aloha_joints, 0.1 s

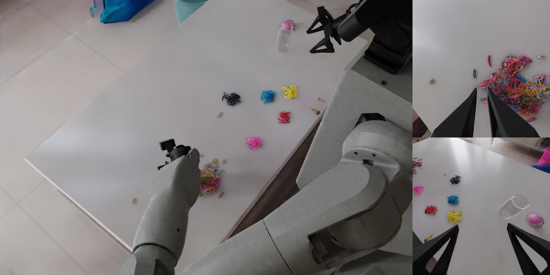R joints -36 -97 81 106 -64 6 19, 418 -476 146, 57 48 -67, 64 -77 0, 89. L joints 48 58 -87 -111 98 42 -46, 460 204 45, 28 -3 -96, -43 -90 -9, 20. Camera 21 564 1209, 34 -40 -85, -76 -65 0
[0.833, 1.018, -1.511, -1.932, 1.716, 0.738, -0.807, 0.22, -0.626, -1.694, 1.409, 1.850, -1.120, 0.100, 0.332, 0.99]

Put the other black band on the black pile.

[0.853, 1.023, -1.515, -1.912, 1.692, 0.723, -0.766, 0.21, -0.626, -1.694, 1.409, 1.850, -1.120, 0.100, 0.332, 1.00]
